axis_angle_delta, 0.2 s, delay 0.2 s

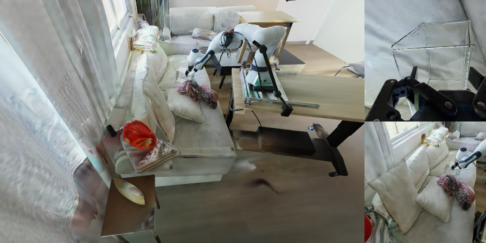R 607 -482 127, 21 -31 -93, 39 90 -21, 87. Camera 385 1268 1098, 12 -70 -71, -99 -17 0

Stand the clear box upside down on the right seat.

position: -0.8 0.4 -0.3; rotation: 0.94 -0.34 -0.11 5.0; gripper: 8.6
